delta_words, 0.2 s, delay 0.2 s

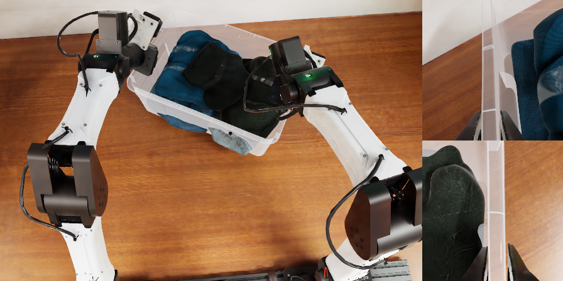R 199 746 401, 20 87 44, 91 0 -42, 13. L -155 748 530, 27 70 66, 90 7 -43, 15. Camera 903, 0 94 35, 100 0 0

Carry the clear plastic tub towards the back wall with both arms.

R left 3 up 8 away 60 tipaway 2 ccw 11 tipright 1 close 13 L left 20 up 12 near 8 tipaway 1 ccw 12 tipright 2 close 15
